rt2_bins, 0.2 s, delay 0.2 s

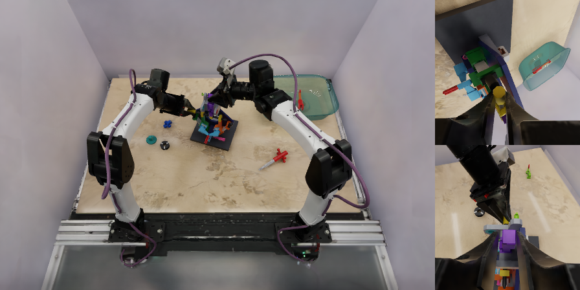R 407 31 292, 29 93 -24, 96 -29 3, 25. L 432 117 173, 39 -41 -83, 82 -26 51, 13. Camera -155 12 954, 48 0 -87, 0 -100 0

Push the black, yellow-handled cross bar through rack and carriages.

0 125 122 131 128 128 128 182 128 128 128 128 128 128 255
